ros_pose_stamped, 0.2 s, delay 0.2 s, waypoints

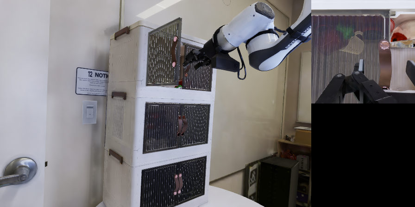R 760 -31 681, 92 -5 -40, 5 100 0, 66. Camera 153 569 540, 82 -57 -3, -57 -82 5
pose: {position: {x: 0.7599, y: -0.0310, z: 0.6810}, orientation: {x: 0.019, y: 0.835, z: -0.015, w: 0.549}}
gripper: {position: 0.0660}

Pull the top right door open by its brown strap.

pose: {position: {x: 0.7656, y: -0.0301, z: 0.6803}, orientation: {x: 0.017, y: 0.839, z: -0.013, w: 0.543}}
gripper: {position: 0.0665}
